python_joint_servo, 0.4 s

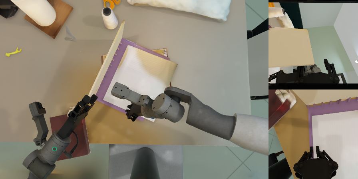R joints 51 31 -86 -101 72 52 -5, 295 61 30, -1 51 -86, 89 -39 -24, 11. L joints 48 29 -11 -126 -113 29 -19, 325 158 244, 78 -61 11, -9 7 99, 59. Camera 295 -4 861, 9 5 -99, 0 -100 -5
right.servo_j([0.889, 0.537, -1.506, -1.760, 1.262, 0.906, -0.087])
right.gripper.move(0.011)
left.servo_j([0.834, 0.510, -0.199, -2.193, -1.964, 0.503, -0.339])
left.gripper.move(0.059)

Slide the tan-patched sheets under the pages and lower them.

right.servo_j([0.927, 0.582, -1.496, -1.834, 1.354, 0.927, -0.152])
right.gripper.move(0.026)
left.gripper.move(0.060)
